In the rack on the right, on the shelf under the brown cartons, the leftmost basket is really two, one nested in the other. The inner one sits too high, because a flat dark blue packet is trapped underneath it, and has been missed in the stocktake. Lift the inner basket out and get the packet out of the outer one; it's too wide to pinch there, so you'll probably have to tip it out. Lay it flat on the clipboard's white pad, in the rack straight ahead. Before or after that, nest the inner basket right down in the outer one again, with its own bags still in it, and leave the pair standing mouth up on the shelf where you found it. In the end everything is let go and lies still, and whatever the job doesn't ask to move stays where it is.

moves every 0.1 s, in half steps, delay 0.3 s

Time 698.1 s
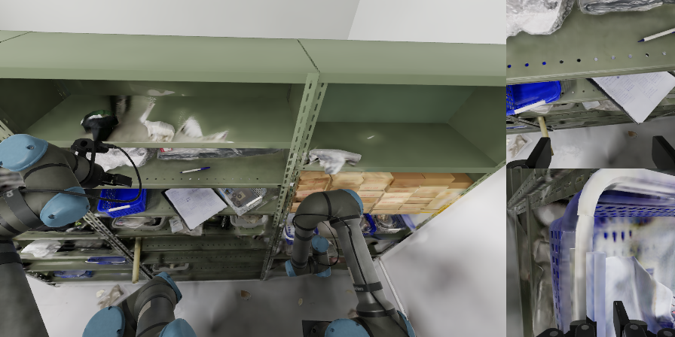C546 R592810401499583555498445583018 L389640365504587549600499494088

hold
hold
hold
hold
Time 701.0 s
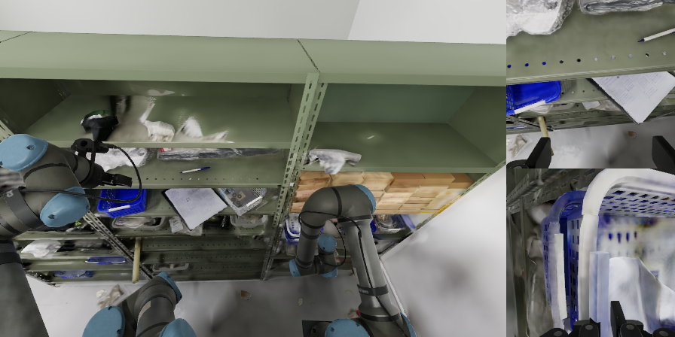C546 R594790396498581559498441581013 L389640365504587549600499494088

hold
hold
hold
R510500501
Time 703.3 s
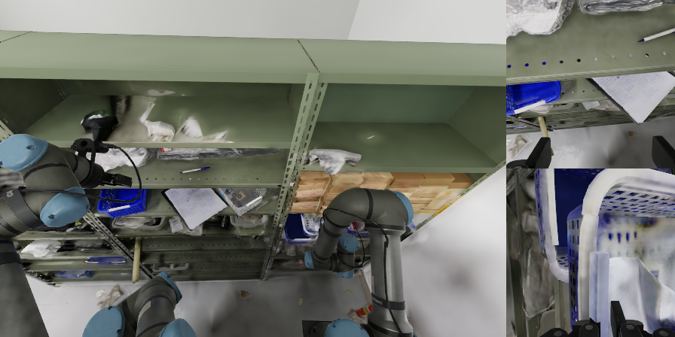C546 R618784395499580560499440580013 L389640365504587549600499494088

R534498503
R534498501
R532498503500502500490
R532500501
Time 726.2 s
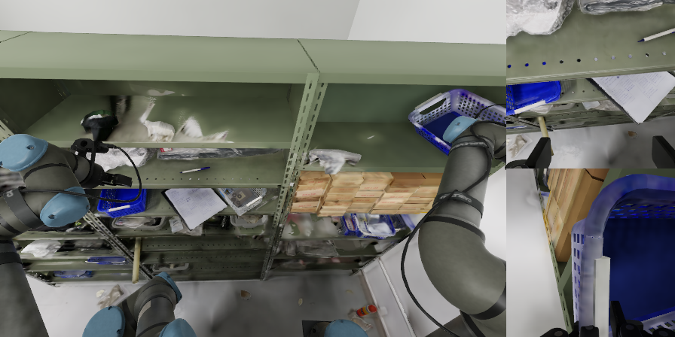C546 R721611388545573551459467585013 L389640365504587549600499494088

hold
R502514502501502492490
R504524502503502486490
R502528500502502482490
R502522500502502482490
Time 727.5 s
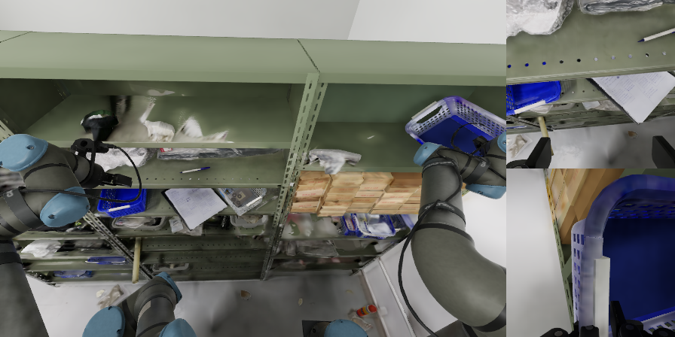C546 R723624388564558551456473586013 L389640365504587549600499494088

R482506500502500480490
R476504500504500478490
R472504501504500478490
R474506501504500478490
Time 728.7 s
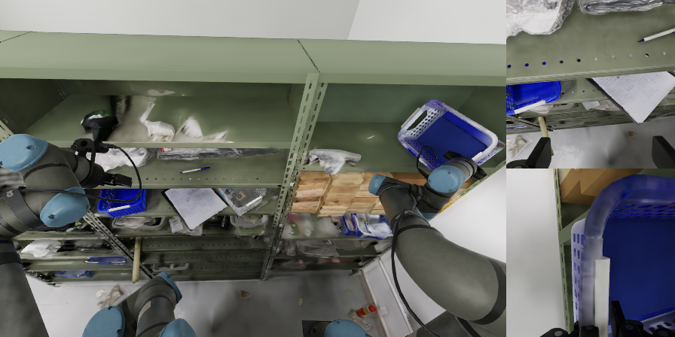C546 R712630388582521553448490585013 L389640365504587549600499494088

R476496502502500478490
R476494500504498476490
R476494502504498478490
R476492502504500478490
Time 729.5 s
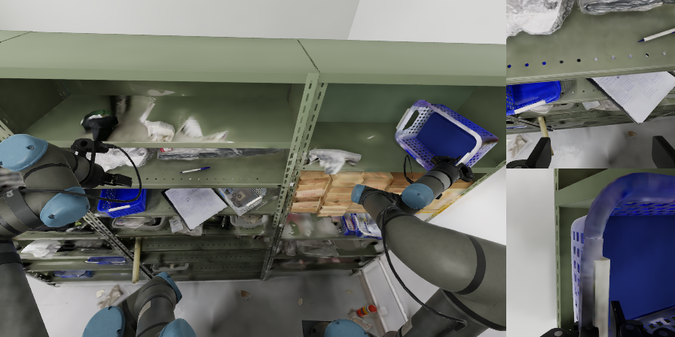C546 R704627388584494553447502585013 L389640365504587549600499494088

R476502502502500476490
R476502502502500476490
R472502505504500476490
R474502503502500478490
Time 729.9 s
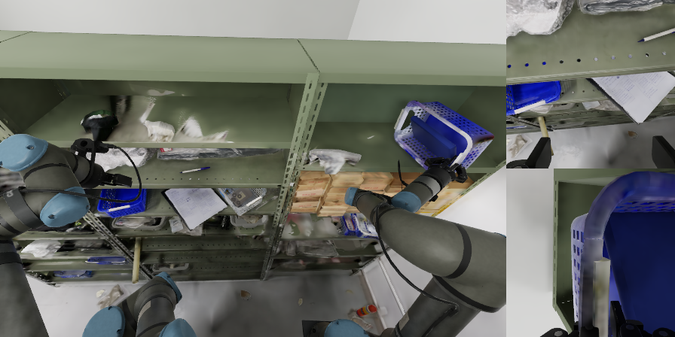C546 R698626388582477553448510585013 L389640365504587549600499494088

R474502505502500478490
R472500503501500474490
R476502502504500478490
R496490502501498488490
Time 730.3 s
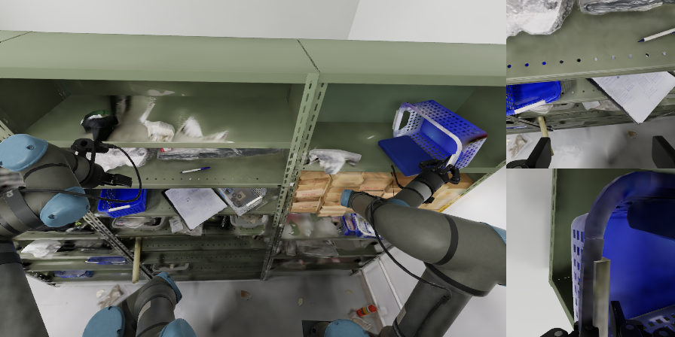C546 R694626388578466552450515585013 L389640365504587549600499494088

R514480503
R528472501
R532468501
R540466500
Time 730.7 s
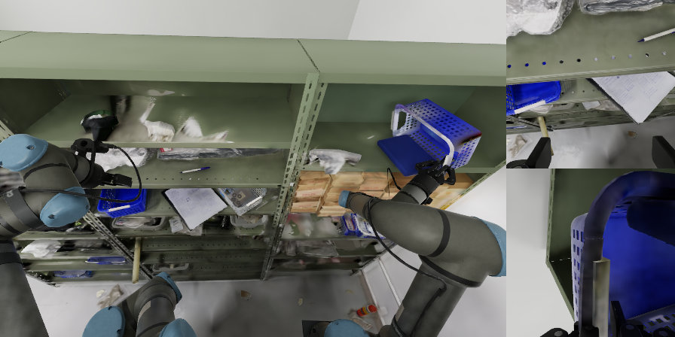C546 R692625388573457552451520585013 L389640365504587549600499494088

R544466500
R547462491
R549460485
R553454469
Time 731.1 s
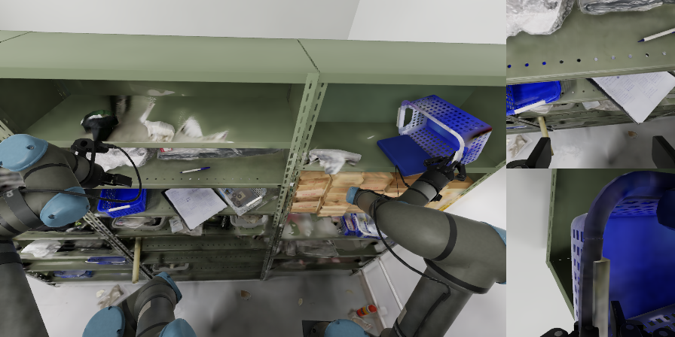C546 R699620388573457552451520585013 L389640365504587549600499494088

R556450456
R557446448
R557446450
R537464468
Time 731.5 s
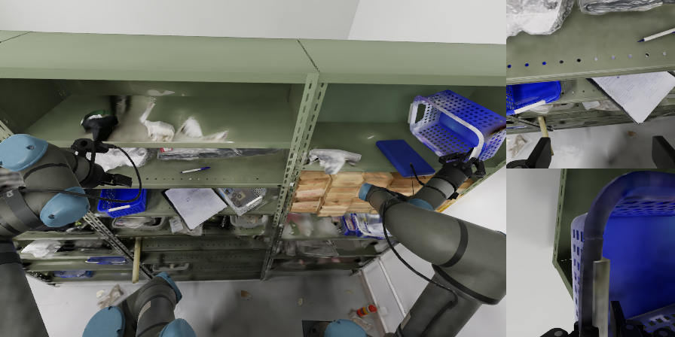C546 R708614385573457552451520585013 L389640365504587549600499494088

R515484487
hold
hold
R502498498500500502490
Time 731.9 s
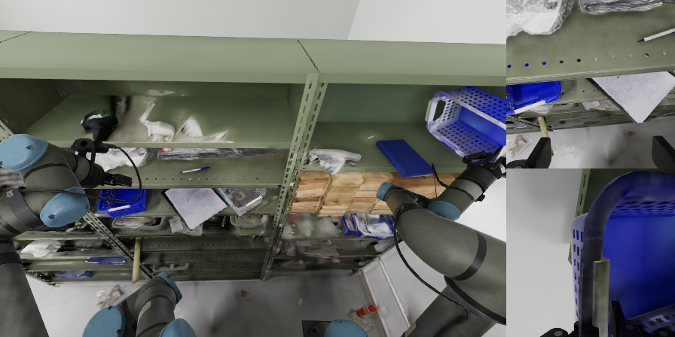C546 R716606377573457552451520585013 L389640365504587549600499494088

R509496491498500504490
R520496480497500508490
R533496467493500513490
R544496454492500517490
R552498439490500521490
R557504426490502525490
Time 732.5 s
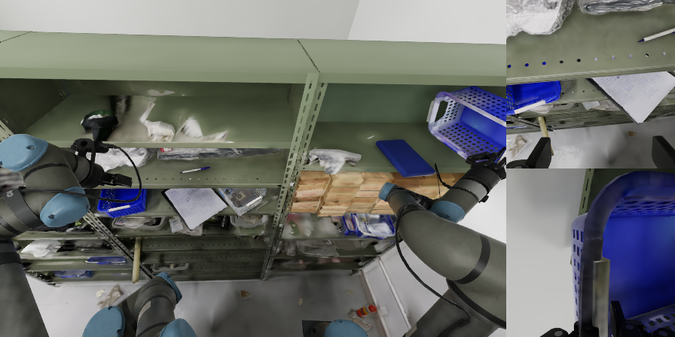C546 R719606374575461553450519585013 L389640365504587549600499494088

R558510412491502531490
R555516400492504537490
R551524385492504541490
R544534373494506545490
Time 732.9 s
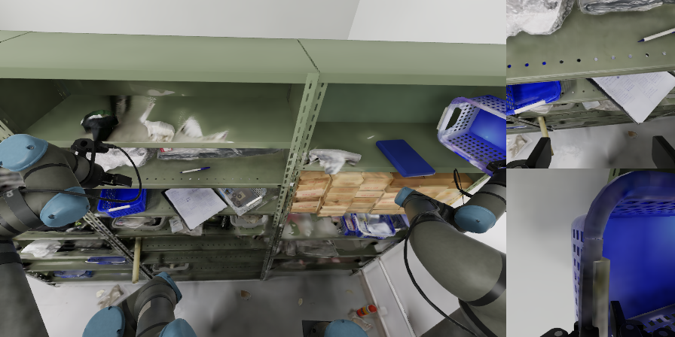C546 R728606364580475555448517584013 L389640365504587549600499494088

R535542360496508547490
R522550353501510550490
R507556347503514552490
R491564342505516554490
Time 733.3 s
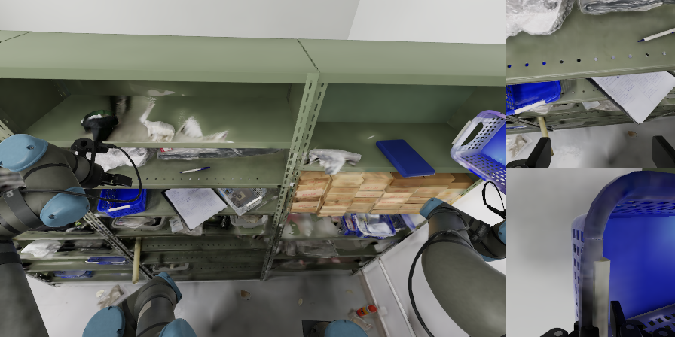C546 R737611343585499553447507585013 L389640365504587549600499494088

R475568342507518556490
R459570345509520555490
R445570351513522553490
R434570360513524551490
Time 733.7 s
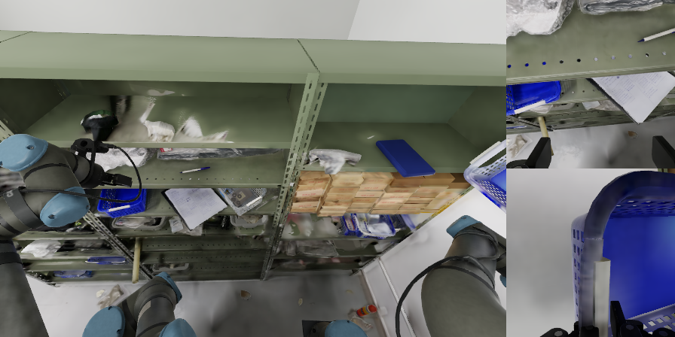C546 R738622314585528545456489589013 L389640365504587549600499494088

R425568371515524549490
R420562385514524545490
R420556397516524541490
R423550413514522537490
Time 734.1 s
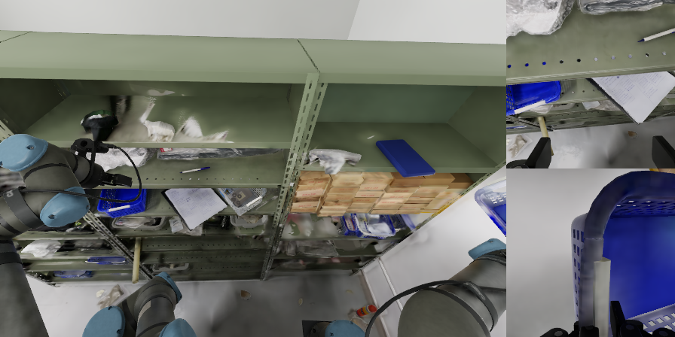C546 R726637284575555536479468592013 L389640365504587549600499494088

R431544430513520531490
R441536448510516525490
R456526462508512517490
R472514477503508512490
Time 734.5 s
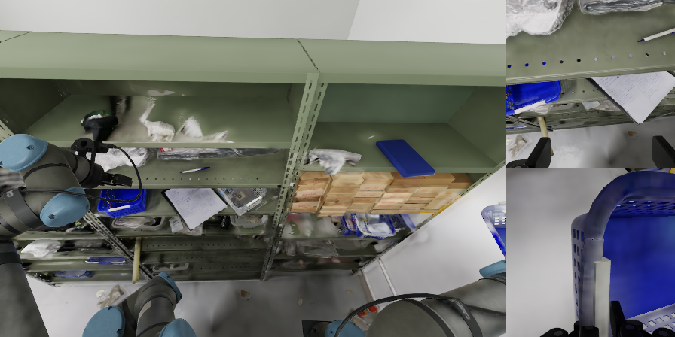C546 R714645269566568532499458591013 L389640365504587549600499494088

R487506489503504506490
R496502496
hold
hold
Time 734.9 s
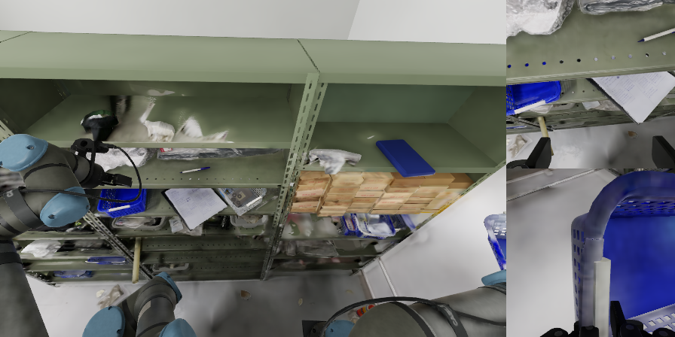C546 R706650263561573530511454588013 L389640365504587549600499494088

hold
R505512506
R512544523500496504490
R519592550501490508490
R520640578501484514490
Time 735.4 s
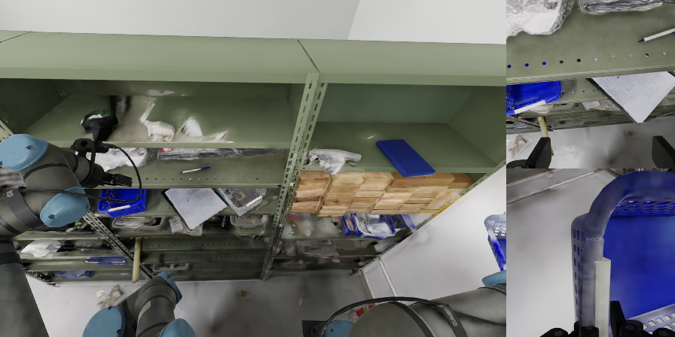C546 R706650263561573531511454588013 L389640365504587549600499494088

R512680599504480516490
R495712611504478520490
R467734618504476522490
R435744617503474526490
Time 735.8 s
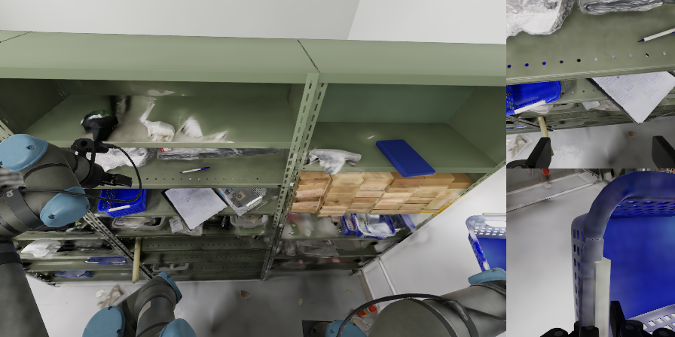C546 R709668272554576535507454588013 L389640365504587549600499494088

R400742610501474526490
R371730595501474526490
R349710575501474526490
R334684552499474526490
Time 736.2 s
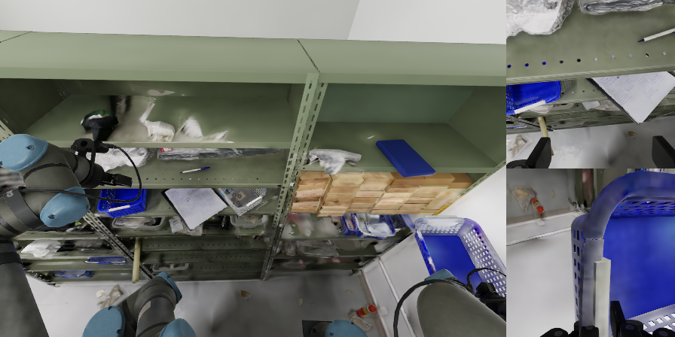C546 R700716296534583545500452588013 L389640365504587549600499494088

R330652531497476526490
R337620514496480522490
R354590502498482520490
R377564494498484516490
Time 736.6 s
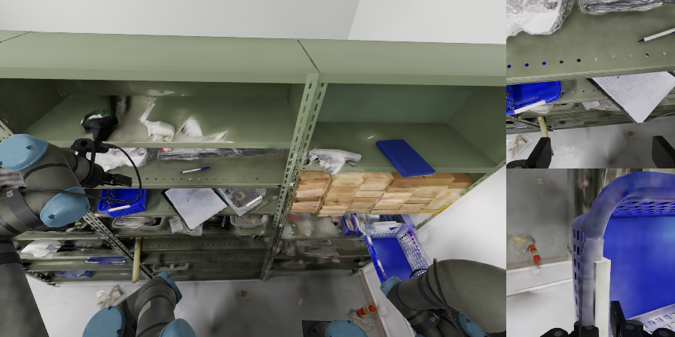C546 R671751307513587548493452588013 L389640365504587549600499494088

R407540491497488512490
R443522493499494508490
R474508499
R492502499
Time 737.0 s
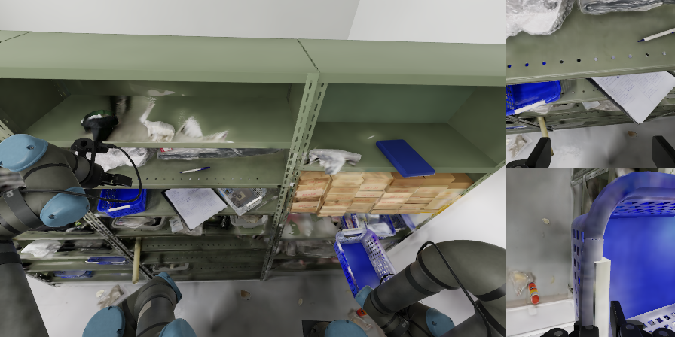C546 R648764306499588547489453588013 L389640365504587549600499494088

hold
hold
hold
R501504508
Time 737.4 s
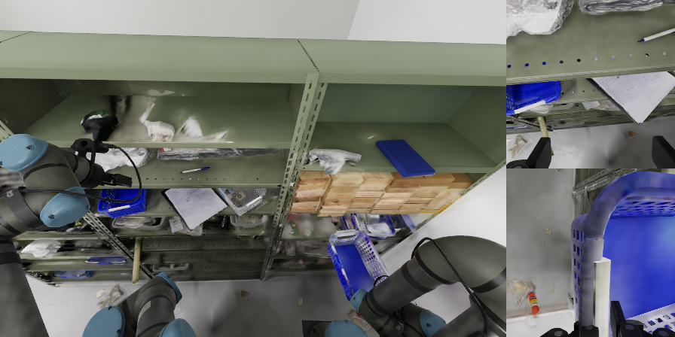C546 R644766306497588547490453588013 L389640365504587549600499494088

R507516529496500500490
R512532565492500501490
R514550601490500501490
R507566634490502501490
R494578661490504499490
R473588681490504497490
R447594696492504497490
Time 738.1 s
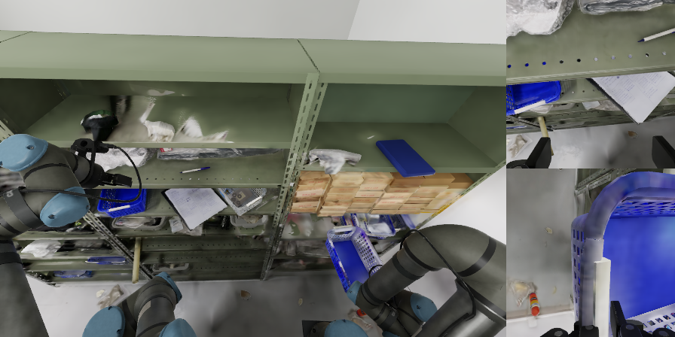C546 R647774323497590543490457590013 L389640365504587549600499494088

R421598701496506496490
R394596695497506494490
R375594679501506494490
R362588656503506494490
